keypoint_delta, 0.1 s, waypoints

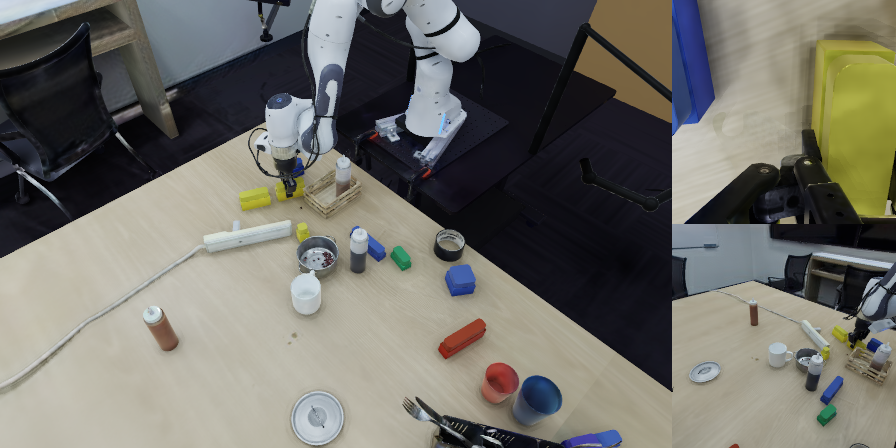R -156 1097 1083, 0 100 -1, 37 0 -93, 32. Camera 1122, 0 76 65, 100 0 0

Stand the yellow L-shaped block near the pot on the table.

R500501500509500477491500523
